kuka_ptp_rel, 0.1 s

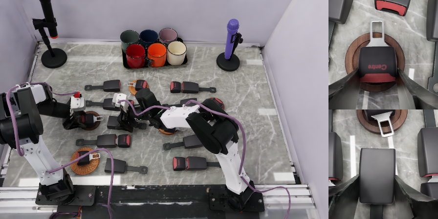R joints 48 126 72 20 -35 -18, 294 150 33, 4 89 -46, 100 -6 -2, 49. L joints 18 108 59 -54 53 105, 298 291 33, 14 -80 -58, -98 -18 1, 51. Camera -165 12 963, 49 -4 -87, 2 -100 6

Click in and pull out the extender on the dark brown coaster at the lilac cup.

R: PTP_REL {A1 0.05, A2 0.01, A3 -0.02, A4 0.01, A5 0.08, A6 0.04}
R: GRIP(10.5)
L: PTP_REL {A1 -0.11, A2 0.13, A3 0.18, A4 0.03, A5 0.08, A6 -0.02}
L: GRIP(14.9)
